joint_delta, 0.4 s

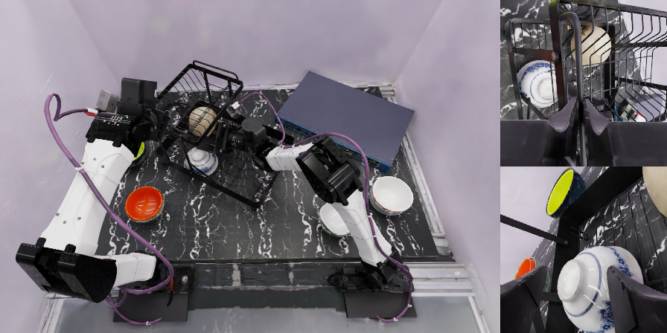R joints 41 140 90 42 -28 49, 408 192 100, 35 93 -12, 55 -31 -77, 61. L joints -11 75 81 -51 -24 -73, 351 273 281, 71 28 -65, 70 -41 59, 6. Camera -126 25 850, 51 2 -86, 0 -100 -2

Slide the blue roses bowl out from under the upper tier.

R492475432530444506499 L499513484479519514494
